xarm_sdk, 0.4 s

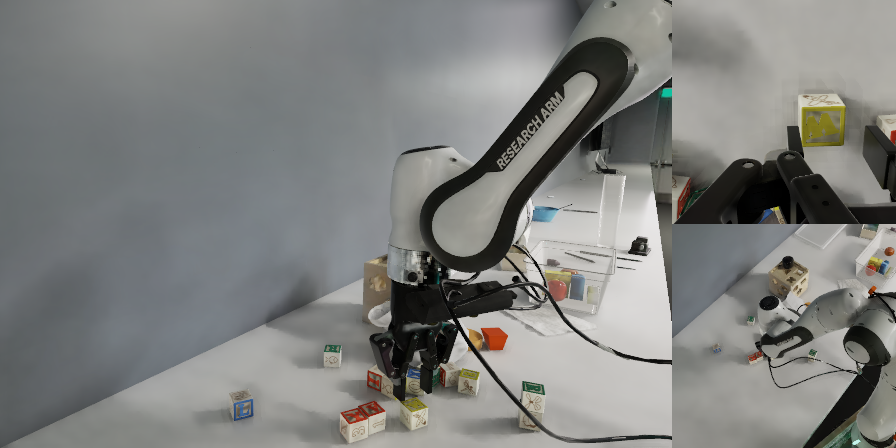R 509 103 57, 0 0 -100, 27 96 0, 43. Camera 141 588 413, 73 -65 -19, -66 -75 2
arm.set_servo_cartesian([508.6, 102.7, 57.1, -179.9, 0.3, 164.3])
arm.set_gripper_position(417)

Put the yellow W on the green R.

arm.set_servo_cartesian([505.5, 102.2, 55.7, -179.8, -0.1, 164.5])
arm.set_gripper_position(420)
